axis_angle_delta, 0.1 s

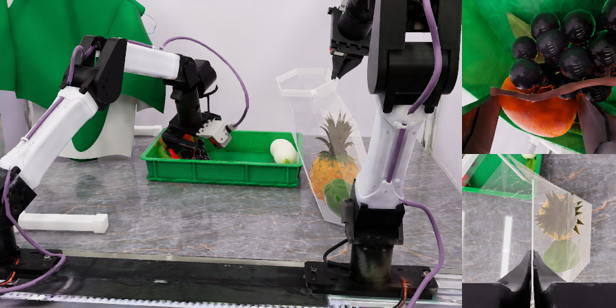R 278 -262 286, 68 20 -70, 10 -98 -18, 1. L 550 85 41, 42 -4 -91, -81 42 -40, 72. Camera -733 -149 489, 93 8 -35, 9 -100 0

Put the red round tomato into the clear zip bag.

right position: 0.0 0.0 0.0; gripper: 0.0
left position: -1.1 0.0 2.8; rotation: -0.62 0.24 -0.75 0.2; gripper: 3.2
